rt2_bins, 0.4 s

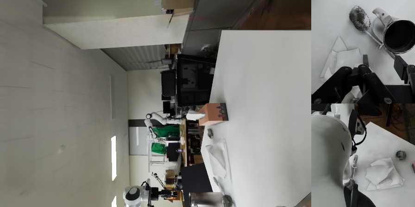R 439 378 335, 0 0 -100, 18 98 0, 42. Camera 95 -612 385, 82 57 8, 5 7 -100

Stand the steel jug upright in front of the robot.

0 135 164 120 128 129 121 129
